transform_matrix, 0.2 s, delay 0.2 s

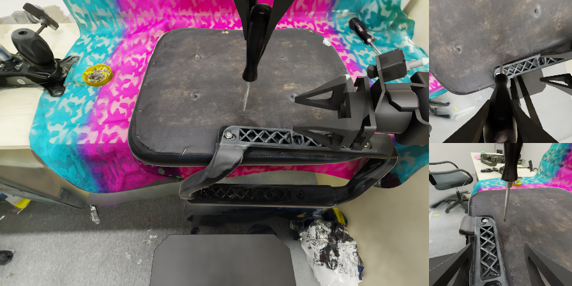R 430 -123 140, 25 93 -28, 97 -24 5, 60. L 471 -31 258, 0 1 -100, -42 -91 -1, 24. Base. Camera 218 27 400, 51 0 -86, 0 -100 -1
right matrix: 0.018 0.968 0.250 0.430 0.284 -0.244 0.927 -0.123 0.959 0.055 -0.279 0.140; gripper: 0.060
left matrix: 0.910 -0.415 0.000 0.471 -0.415 -0.910 0.013 -0.031 -0.005 -0.012 -1.000 0.258; gripper: 0.024
base: 0.000 0.000 0.000

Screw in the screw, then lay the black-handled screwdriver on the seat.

right matrix: 0.050 0.989 0.137 0.419 0.508 -0.143 0.849 -0.141 0.860 0.027 -0.510 0.116; gripper: 0.068
left matrix: 0.944 -0.330 0.018 0.452 -0.331 -0.944 0.010 -0.012 0.014 -0.015 -1.000 0.267; gripper: 0.000
